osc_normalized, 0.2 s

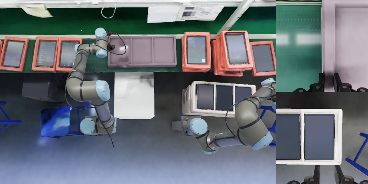R 211 -982 114, 9 0 -100, -6 -100 0, 26. L 630 285 73, -1 -4 -100, 1 -100 4, 19. Camera 10 14 1652, 16 1 -99, 0 -100 -2

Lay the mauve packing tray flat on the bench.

[0.000, 0.000, 0.000, 0.000, 0.000, 0.000, 0.39, -0.001, 0.001, -0.014, 0.000, 0.000, 0.000, 0.99]
